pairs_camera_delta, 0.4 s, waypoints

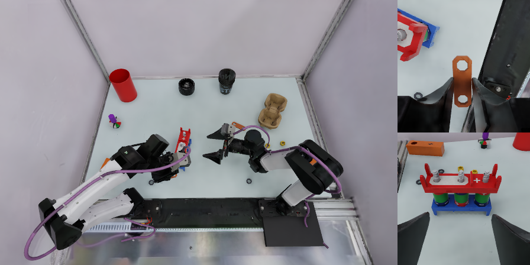R 38 56 916, -98 -15 15, 20 -84 49, 87. L -120 166 857, 50 33 80, 25 83 -50, 25. Camera 969, -2 -51 -86

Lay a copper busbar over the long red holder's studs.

R: position x=+0 y=+0 z=+0 rotation rx=+0.1 ry=-0.1 rz=+0.1 grip=+1 | L: position x=+20 y=-99 z=-21 rotation rx=+0.5 ry=-17.3 rz=-32.9 grip=-12
